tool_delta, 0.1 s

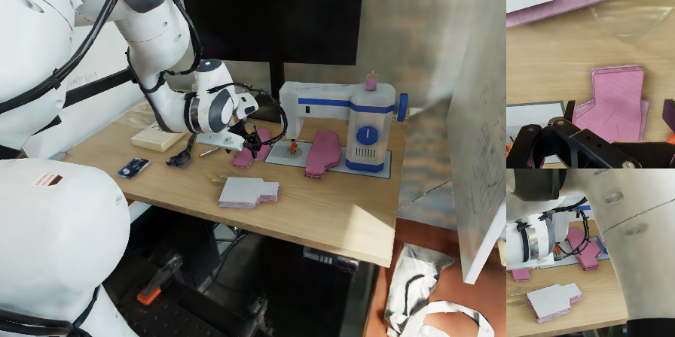R -98 575 842, 11 96 27, -91 -1 41, 88. Camera 610, -7 60 80, 99 11 0

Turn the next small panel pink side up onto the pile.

R520479465507515523500
